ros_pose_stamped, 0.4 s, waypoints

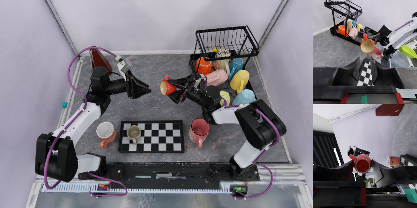R 317 -6 252, 52 84 13, -15 24 -96, 62. L 296 85 273, 31 -95 -9, -87 -32 37, 33. Camera -171 20 942, 50 3 -87, 1 -100 -3
right_pose: {position: {x: 0.3167, y: -0.0063, z: 0.2522}, orientation: {x: -0.606, y: 0.263, z: -0.111, w: 0.743}}
right_gripper: {position: 0.0619}
left_pose: {position: {x: 0.2956, y: 0.0851, z: 0.2731}, orientation: {x: 0.668, y: -0.312, z: 0.464, w: 0.491}}
left_gripper: {position: 0.0334}

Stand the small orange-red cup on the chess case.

right_pose: {position: {x: 0.3091, y: -0.0068, z: 0.2576}, orientation: {x: -0.600, y: 0.242, z: -0.116, w: 0.754}}
right_gripper: {position: 0.0215}
left_pose: {position: {x: 0.2958, y: 0.0820, z: 0.2704}, orientation: {x: 0.672, y: -0.303, z: 0.465, w: 0.490}}
left_gripper: {position: 0.0346}
